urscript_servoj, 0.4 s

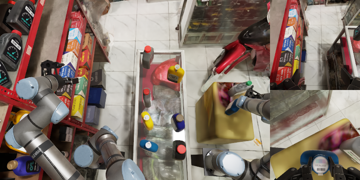R joints -114 -120 -128 -21 110 -85, 408 -619 -65, 16 30 -94, 87 -49 -1, 38. L joints -44 -52 -110 -86 69 40, 370 444 435, 49 0 -87, 2 -100 1, 88. Camera 20 2 1246, 34 11 -93, 5 -99 -10
servoj([-1.9975, -2.0903, -2.2303, -0.3637, 1.9212, -1.4808]) # right
rq_move(143) # right
servoj([-0.7719, -0.9075, -1.9283, -1.5047, 1.2110, 0.7068]) # left
rq_move(0) # left

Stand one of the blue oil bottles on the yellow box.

servoj([-1.9978, -2.0840, -2.2298, -0.3694, 1.9200, -1.4814]) # right
rq_move(27) # right
